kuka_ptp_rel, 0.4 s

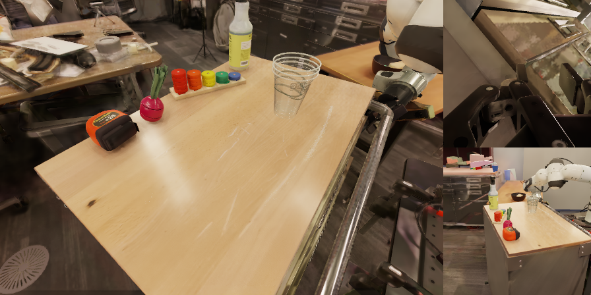R joints -7 80 -65 -101 83 53 -137, 338 -274 -117, 21 87 -45, -63 48 62, 35. Camera 354 401 302, 46 -56 -69, -78 -63 -1

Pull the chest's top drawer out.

PTP_REL {A1 1.62, A2 -0.37, A3 -0.02, A4 -1.80, A5 0.10, A6 0.34, A7 -0.60}
GRIP(35.5)
